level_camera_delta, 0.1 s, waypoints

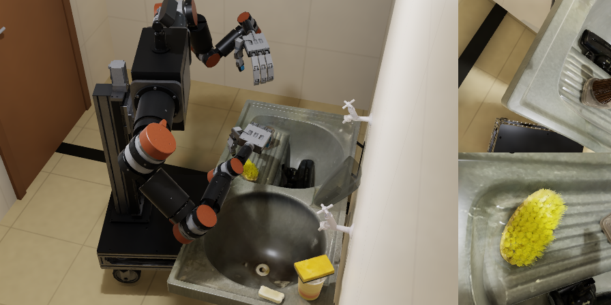R 56 1626 1743, -25 97 5, -82 -18 -54, 104, tips -100 -44 147, -141 -171 142, -111 -185 140, -83 -202 138. L 95 1557 2200, 1 100 -1, 70 -1 -72, 99, tips -103 48 144, -132 166 143, -102 181 142, -71 192 139. Base. Head 0 43. Camera 1720, 0 69 73, 100 0 0

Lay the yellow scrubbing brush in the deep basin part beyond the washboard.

R500499500500500500499t500500500i500500500 L500500500500500500499t500500500i499501500m499501500r499501500 B519505505 E500498
